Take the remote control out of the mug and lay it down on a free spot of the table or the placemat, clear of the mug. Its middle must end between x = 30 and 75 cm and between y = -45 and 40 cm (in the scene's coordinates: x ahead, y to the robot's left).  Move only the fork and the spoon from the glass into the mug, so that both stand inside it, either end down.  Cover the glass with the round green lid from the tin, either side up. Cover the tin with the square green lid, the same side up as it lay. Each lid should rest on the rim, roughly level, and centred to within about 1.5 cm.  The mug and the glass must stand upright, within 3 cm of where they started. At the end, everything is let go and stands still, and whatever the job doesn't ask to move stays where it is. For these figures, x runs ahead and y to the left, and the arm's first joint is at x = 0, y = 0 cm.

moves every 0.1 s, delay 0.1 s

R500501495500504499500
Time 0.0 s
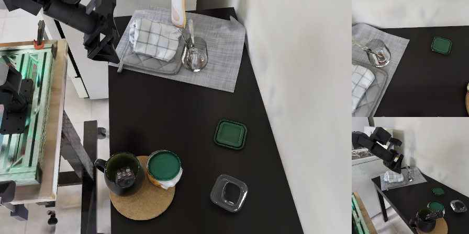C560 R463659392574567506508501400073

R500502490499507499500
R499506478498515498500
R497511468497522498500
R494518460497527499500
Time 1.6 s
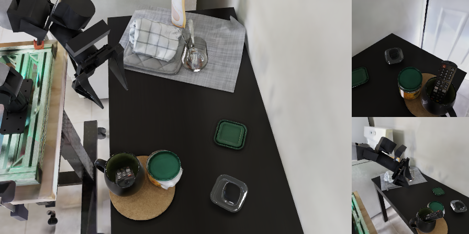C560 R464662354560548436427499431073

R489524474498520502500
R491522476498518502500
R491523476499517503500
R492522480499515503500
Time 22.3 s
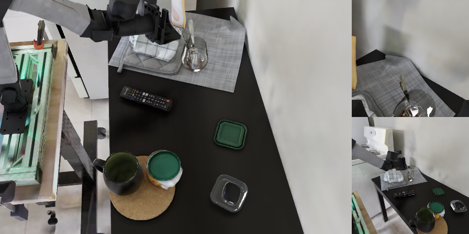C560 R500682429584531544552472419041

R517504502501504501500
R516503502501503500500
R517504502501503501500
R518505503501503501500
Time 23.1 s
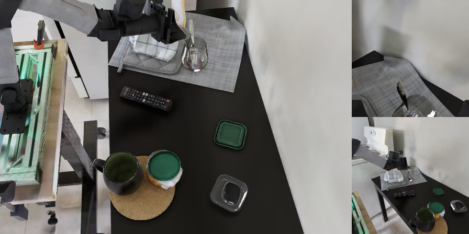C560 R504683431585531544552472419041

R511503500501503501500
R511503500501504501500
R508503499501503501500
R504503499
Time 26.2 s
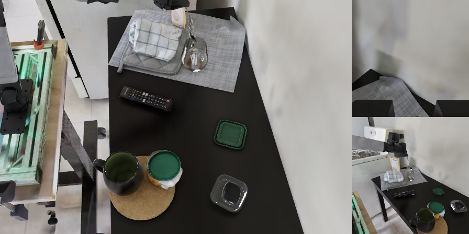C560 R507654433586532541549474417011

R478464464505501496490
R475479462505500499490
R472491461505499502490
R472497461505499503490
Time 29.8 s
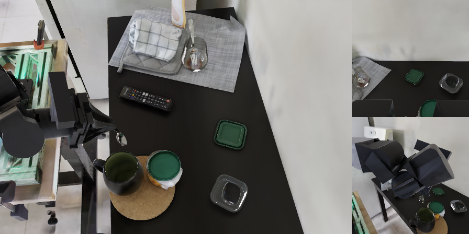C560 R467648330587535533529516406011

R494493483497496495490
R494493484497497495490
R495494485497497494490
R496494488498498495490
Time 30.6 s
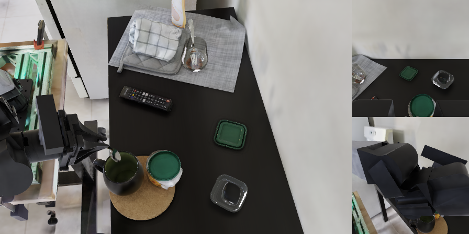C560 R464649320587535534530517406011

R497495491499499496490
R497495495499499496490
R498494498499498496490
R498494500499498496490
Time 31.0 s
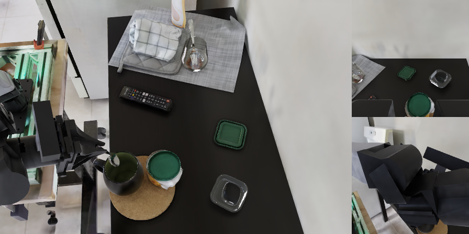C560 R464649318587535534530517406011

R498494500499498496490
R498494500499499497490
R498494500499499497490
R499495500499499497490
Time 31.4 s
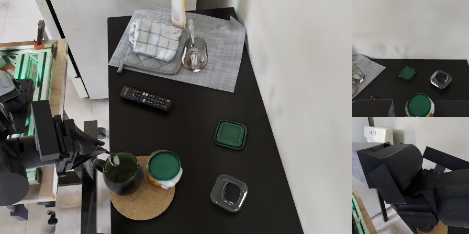C560 R463649318587534535531516406011

R499496500
R500497501
R500498501
hold
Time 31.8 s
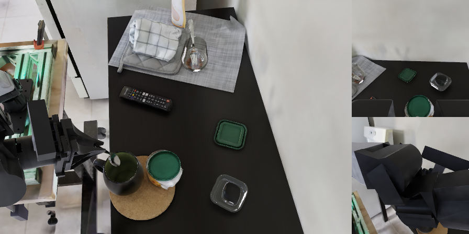C560 R463648318588532535532515406011

hold
R500509500
R500518500
R499531501
R497538504
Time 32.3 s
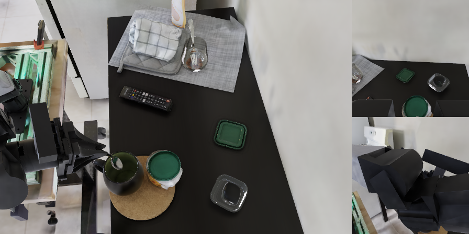C560 R464651317588532535532513406011

R496538505
R495536506
R495533507
R495528507
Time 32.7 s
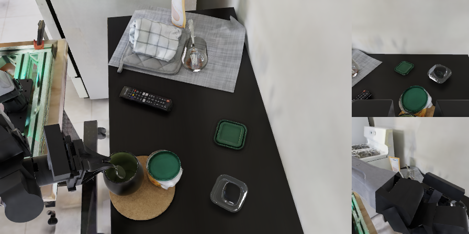C560 R464666316588532536532515407011

R495519506
R496515506
R496514505
R496511506
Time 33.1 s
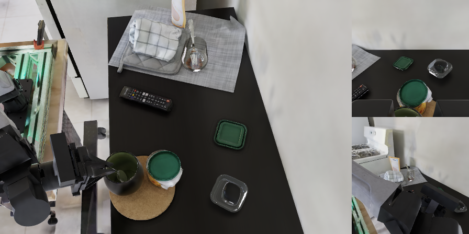C560 R464673316588532535532515407011

R496511506
R496510505
R496512505
R496509505
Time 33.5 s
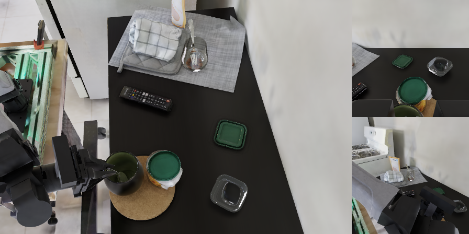C560 R464676317588532535532514406011

R496510505
R497511505
R496513505
R496512505
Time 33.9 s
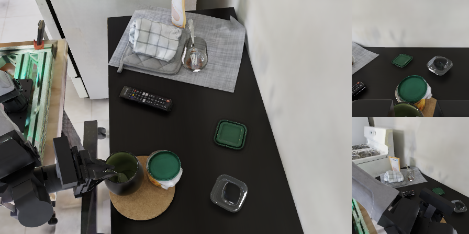C560 R464678317588532535532513406011

R496510505
R497508505
R497508504
R496508505
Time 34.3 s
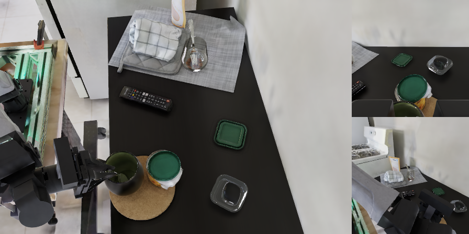C560 R464679317588532535532513406011

R497505504
R498502502
hold
hold
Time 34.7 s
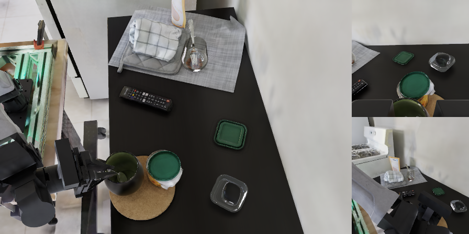C560 R463681318588532536532515407011

R500498500
R500497499
R500497500
R500497500
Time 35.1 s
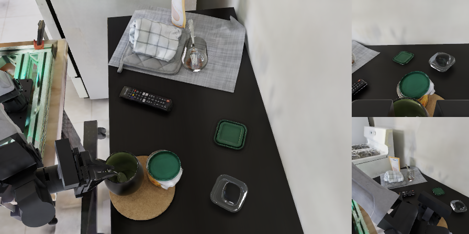C560 R463681318588532536532515407011

R500497500
hold
hold
hold
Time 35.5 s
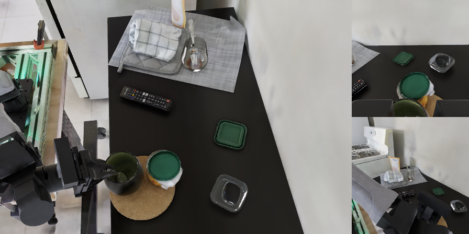C560 R463680318588532535532514406011

hold
R500501500500500501530
R500500500500500500530
R500500500500500500526
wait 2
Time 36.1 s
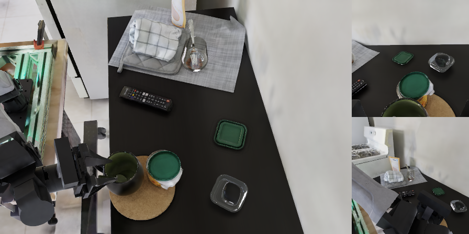C560 R463680318588532535532514406042

hold
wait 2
R499487502497500498500
R498474503494500496500
R498461510490500494500
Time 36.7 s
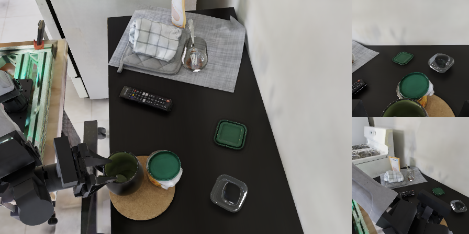C560 R463679318588532535532513406041

R498457515488501493500
R503474528491502496500
R507494537496503499500
R510511547502503503500
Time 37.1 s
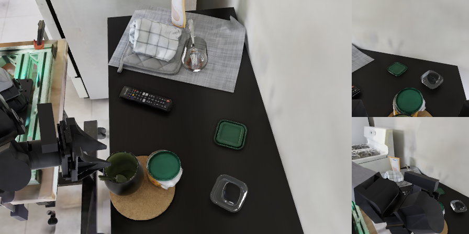C560 R463664322592528528531491405041

R507517535506504506500
R506516532505506506500
R508513532502506504500
R509512540501506503500
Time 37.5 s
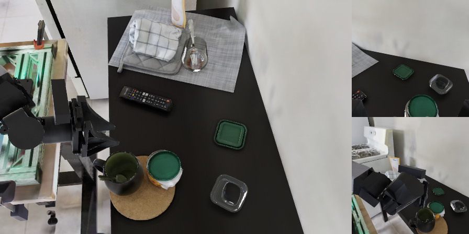C560 R466665335592529525529489405041

R507511531502505503500
R506513529502506504500
R508514531500507504500
R510514538499506503500
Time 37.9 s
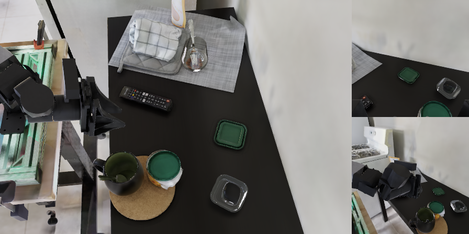C560 R468666347593529522527486405041

R508511528500506503500
R507512525500507503500
R508514528499508503500
R509515536498507503500
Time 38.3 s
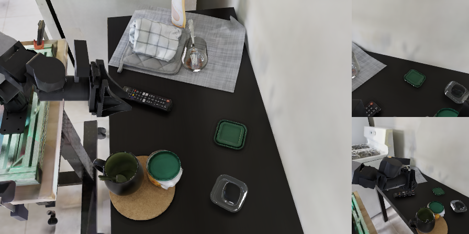C560 R471667359594530519525483405041

R507513526499507503500
R507512523499508503500
R508512526498509502500
R509513535497508502500
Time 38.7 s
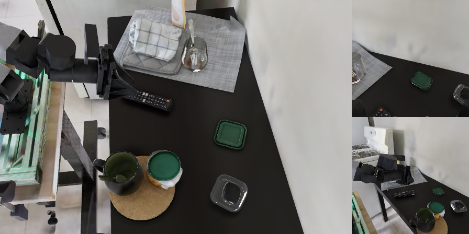C560 R474669371594531516522480405041

R506513525498508503500
R507513522498509503500
R508513525497509502500
R510515534497508502500
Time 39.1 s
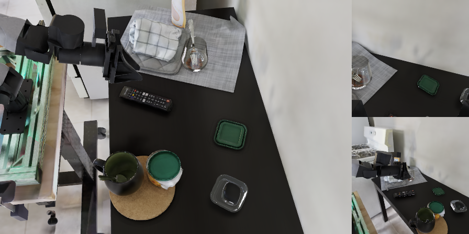C560 R477669383595530511519476405041

R508519524497507504500
R508522522497509505500
R510518526496509504500
R513515535496508503500
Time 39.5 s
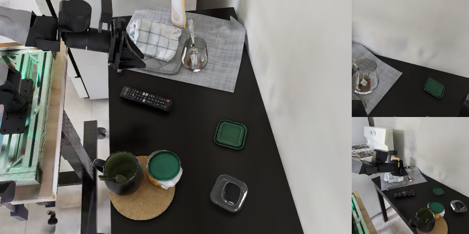C560 R478672394595531507516473405041

R513509526497507501500
R515501525497508499500
R516499530496508499500
R518501539496507499500
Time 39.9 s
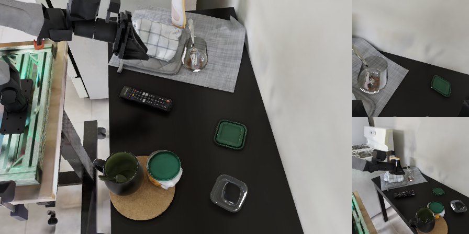C560 R480675405594534502513468406041

R514502530497506499500
R514504528497507499500
R515503532496507499500
R516504542496506499500
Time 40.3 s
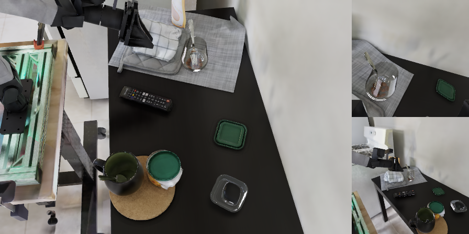C560 R484676416594533497509464407041

R512505533497505500500
R511507531496506500500
R512508530496506501500
R512509534496505501500
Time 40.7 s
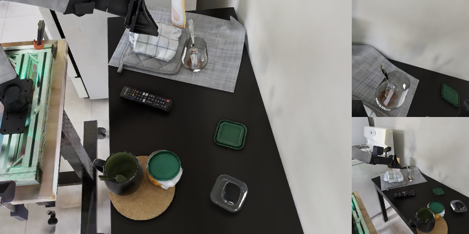C560 R487675427595532492506460408041

R509510530497505501500
R508509525497504500500
R507509521497504500500
R507509519497503501500
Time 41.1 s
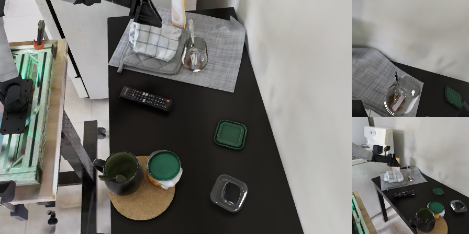C560 R489676435594531488502458409041

R506510517498502501500
R506510516
R505510515498501501500
R505510517
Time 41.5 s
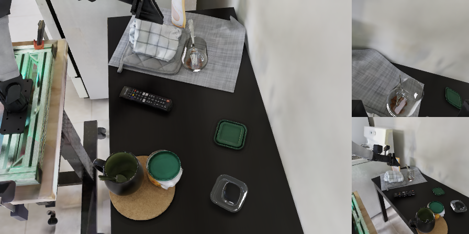C560 R490676438594530486500456410041

R505511517
R504511516498501502500
R503512513
R503511511
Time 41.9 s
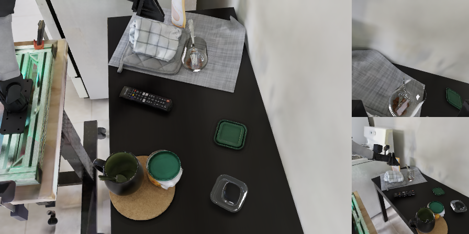C560 R491676441594530484499455411041

R503511509
R503511509
R503511509
R503511509
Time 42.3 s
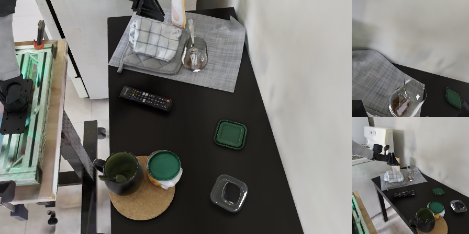C560 R491676441594530483499455411041

R502510507
R501506505
R501501503
R501499502
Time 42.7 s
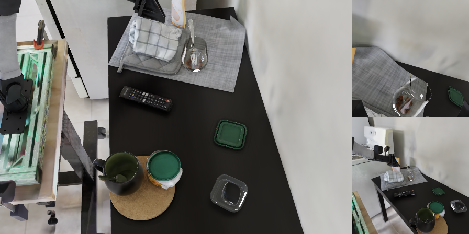C560 R491679443593532484500454411041

hold
hold
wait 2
R512503498
R525505497500499500500
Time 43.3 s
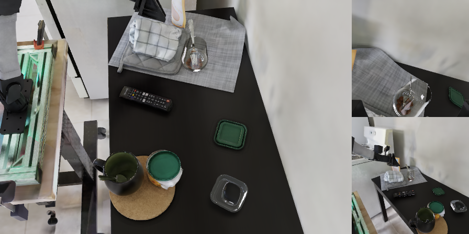C560 R492679443594531484500454411041

R535507496500497500500
R538507493499497500500
R531505493499496500500
R525503497499496500500
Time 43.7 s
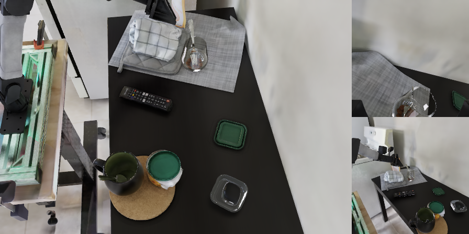C560 R501682442594531483499455411041

R521502499499495500500
R517501499499496500500
R516502497499496500500
R516503497499497500500
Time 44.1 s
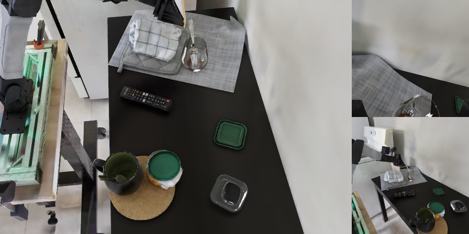C560 R506683442594531484500455411041

R516502497499497500500
R513502497
R512501496
R512501497
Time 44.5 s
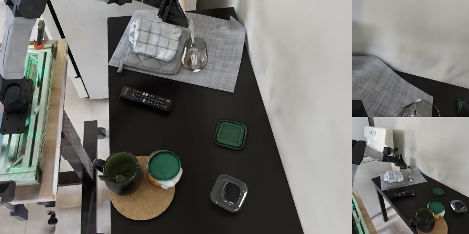C560 R509684442594531485501455411041

R513501496
R513502496
R510501496
R508501496
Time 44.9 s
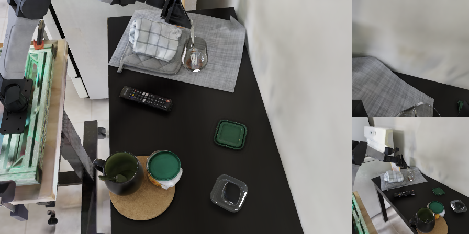C560 R512684442594531485501455411041

R506500497
R506499497
R506499497
R506499497
R505500497
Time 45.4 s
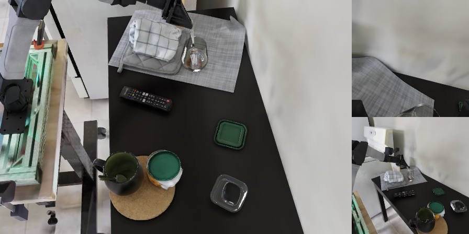C560 R513684442594531486501455411041

R503501499
hold
hold
hold
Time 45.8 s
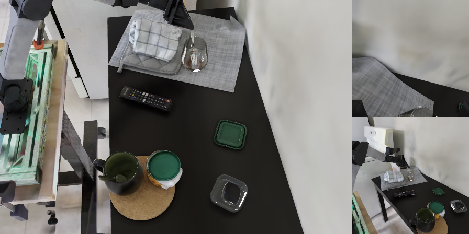C560 R514685441594531487503454411041

hold
R499499500500500500460
R499499500500500500460
R499499500500500500476
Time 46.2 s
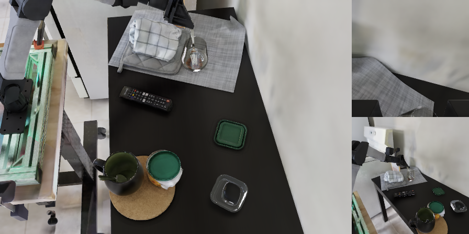C560 R514685441594531487503454411014

hold
hold
hold
hold
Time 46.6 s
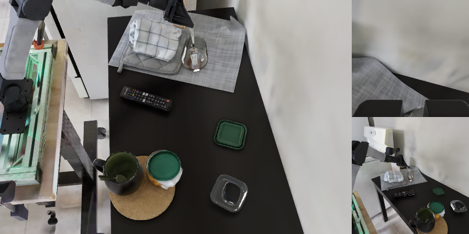C560 R514685441594531487503454411001

R499491500501501499499
R499482499502501497499
R498472499503501496499
R497463498504500495499
R496451497504501494499
R496440495504501494499
R497430495504501494499
R497425494504501493499
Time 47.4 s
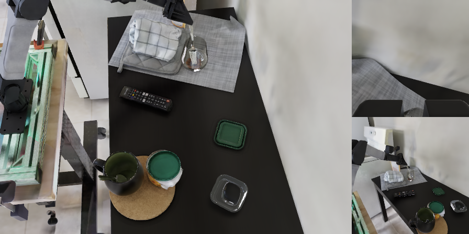C560 R513680441594532487503453412001

R497424495504501493499
R497427495503501494499
R496428493503501495499
R494429490503501495499
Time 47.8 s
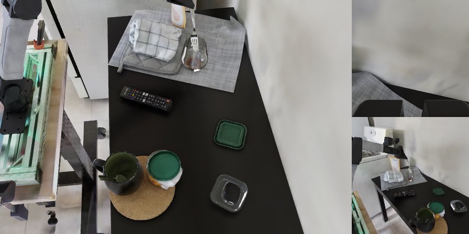C560 R513664441594531487503454411001

R487437478504502495499
R481445466505502495499
R480455462505503496499
R478469457506504499499
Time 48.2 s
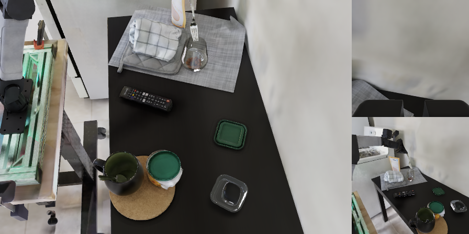C560 R511649436595529487501456410001

R477485457506504502499
R477496457506503504499
R482498469505502503499
R482496470506502502499
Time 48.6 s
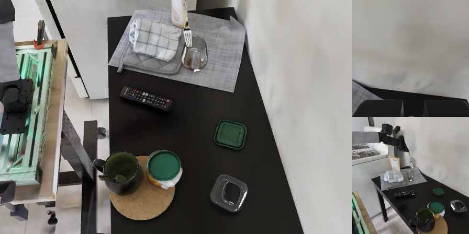C560 R506643422594531483497459409001

R479495467507503502499
R476495458508504503499
R480493465507504501499
R480492466507503501499
